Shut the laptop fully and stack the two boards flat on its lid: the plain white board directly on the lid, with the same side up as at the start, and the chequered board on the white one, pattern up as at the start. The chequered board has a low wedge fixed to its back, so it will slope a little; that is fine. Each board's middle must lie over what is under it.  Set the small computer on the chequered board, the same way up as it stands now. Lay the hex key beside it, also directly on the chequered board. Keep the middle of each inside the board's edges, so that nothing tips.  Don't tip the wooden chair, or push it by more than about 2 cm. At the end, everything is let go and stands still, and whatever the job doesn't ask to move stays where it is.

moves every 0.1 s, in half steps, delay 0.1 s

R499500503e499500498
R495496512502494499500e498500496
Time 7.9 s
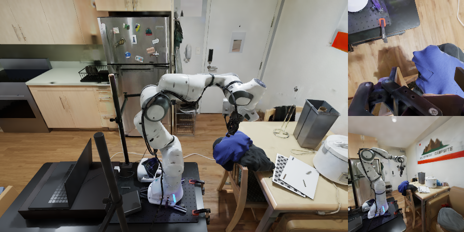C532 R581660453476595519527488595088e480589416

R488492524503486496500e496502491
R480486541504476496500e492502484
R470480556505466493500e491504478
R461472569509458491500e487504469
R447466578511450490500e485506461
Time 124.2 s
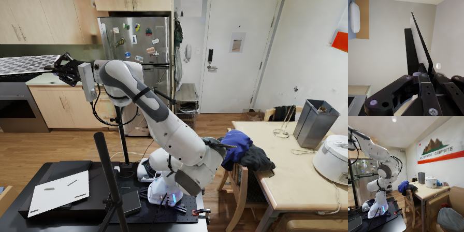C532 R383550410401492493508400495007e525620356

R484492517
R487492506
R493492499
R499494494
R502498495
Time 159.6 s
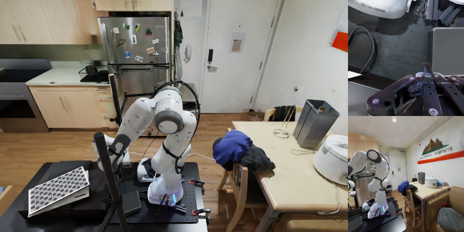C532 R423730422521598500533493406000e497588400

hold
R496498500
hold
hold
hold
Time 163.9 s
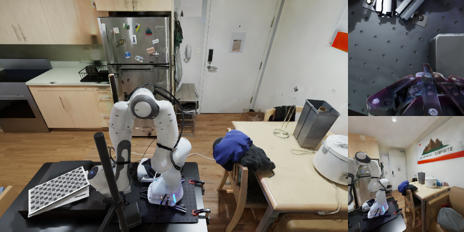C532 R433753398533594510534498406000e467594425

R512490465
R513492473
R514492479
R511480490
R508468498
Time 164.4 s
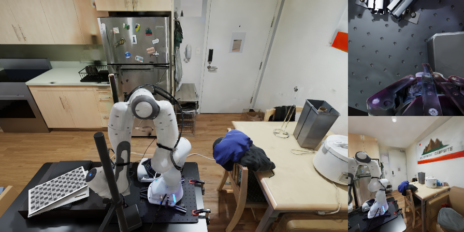C532 R433752394533594510533498406000e469593423

R500452509504500498514
R493440521502500499500
R479432526497510499514
R470428529495518498505
R460428527492524497518
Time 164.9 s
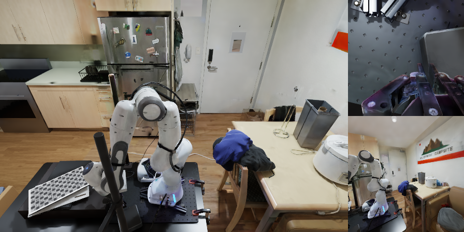C532 R430743393536593500524491403017e476590416

R455426522487528497514
R454428516483530497526
R454428512480532496517
R464440509484526495520
R474450506487520496514
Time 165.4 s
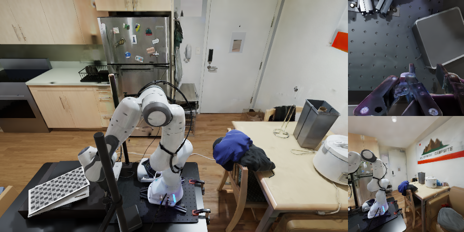C532 R420732395535592481503479402047e483588410

R490468503494510496505
R502480499
R511488499
R513490498
R513490500
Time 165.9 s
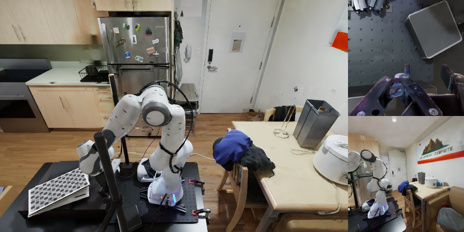C532 R417729396534591476498475403052e483588410

R513490500
R510490502
R507492501
R504496500
hold
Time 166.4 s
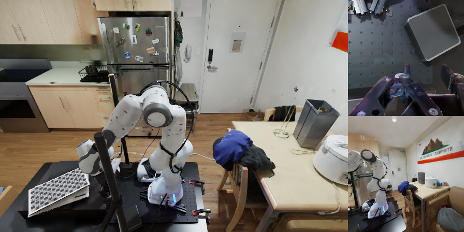C532 R418728396536590476498476403052e484588408

hold
R503504501
R503506501
R503504501
R501504502
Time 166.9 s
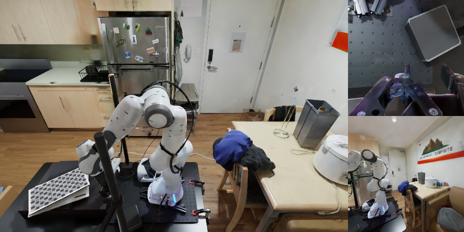C532 R418727396536591477499476403052e485588407

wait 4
R499502494497498499500e492500511
R504500478491486496500e482502522
R512496453483466488500e464504545
R523490426473444482500e440510568
R529484407466424477500e413520591
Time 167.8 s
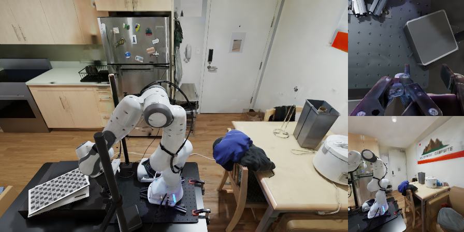C532 R422727389543587478514469406052e480589412

R531480402459410471500e387534608
R530478404453400468500e362554621
R525478411448394463500e341576625
R520486423445392463500e325602619
R511500436444392461500e317628608
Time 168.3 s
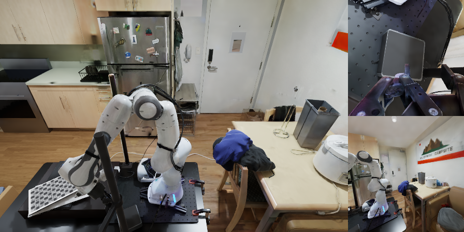C532 R430723376567574492555444437052e465596423

R500516451446396460500e316650588
R489532461449404461500e321668567
R482548469454412463500e336680547
R478560475461422466500e354684526
R477566480468434467500e377678510
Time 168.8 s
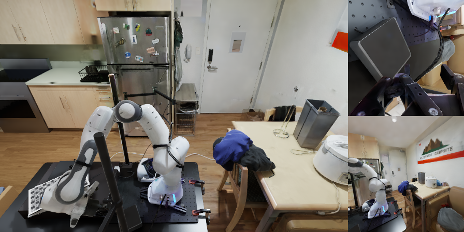C532 R432727370578558523559420501052e438618433

R478566482475446472500e401662498
R479560486482458478500e424636491
R480546488487472484500e449604492
R482530491493484490500e468568494
R482518496496492497500
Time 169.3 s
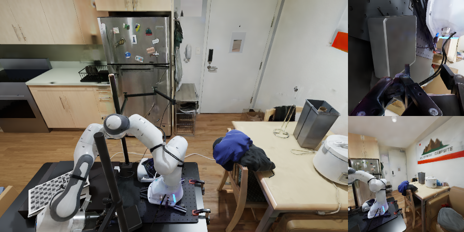C532 R432735368580551533546414521052e426636433

R482512500
R484510504501494502500
R487510504502494504500
R491510500
R496510497
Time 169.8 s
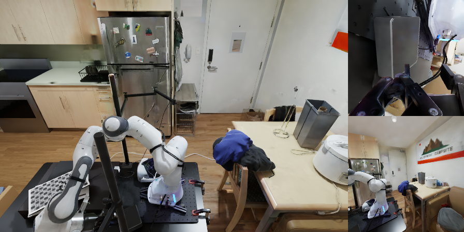C532 R430735368578551535546414522052e425639433

R499506498
hold
hold
hold
hold
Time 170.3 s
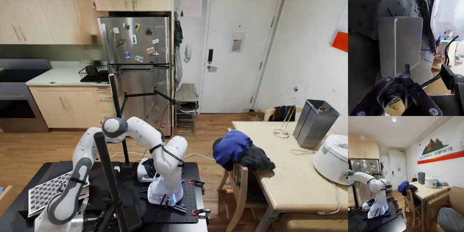C532 R429737368578551536546414523052e424642432

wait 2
R503516501
R505532502
R507558501503498501507
R511580499503496501507e479566499
R513590494501496502507e478580500
R514590488
R513574487500502500500
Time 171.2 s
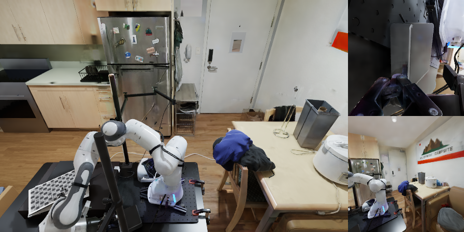C532 R430747370576551541546414522061e422647432

R512558487
R505538488e493552513
R503526487e496546518
R507516492
R516508496
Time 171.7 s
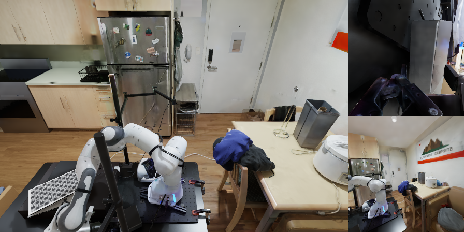C532 R432754369575551541547414522061e421656433

R521504503
R525504505e506530539
R529504508e507530541
R530504507
R527504504
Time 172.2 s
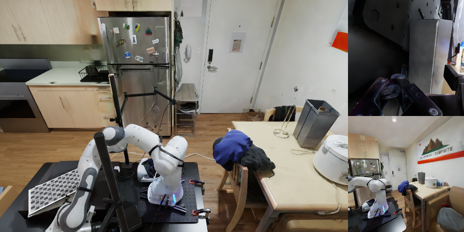C532 R433754370576551541546414521061e421659435

R524506504
R521496501
R519486502
R521468503491506504500
R524452504487510509500e527478572
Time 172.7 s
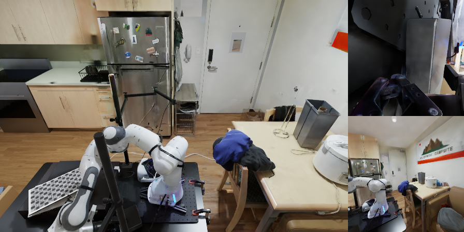C532 R435754371576551540546414521061e422659440

R531438509481512516500e543460599
R538434514478514522500
R545440518474514529500
R549446522475512535500
R551458526477508534500
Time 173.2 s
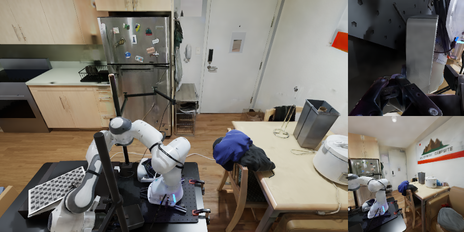C532 R438743371573563527557423528061e429656455

R549466527480506532500
R544482529485506523500
R537496533488506517500
R530508534494506510500
R525514532495504507500
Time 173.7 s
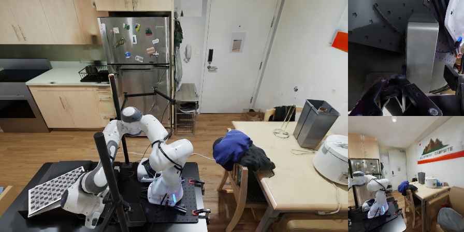C532 R443739376565574517567434533061e440651469

R519516529496502504500
R515518526
R512516519497500504489
R511514513496500502489
R511510508496498502484
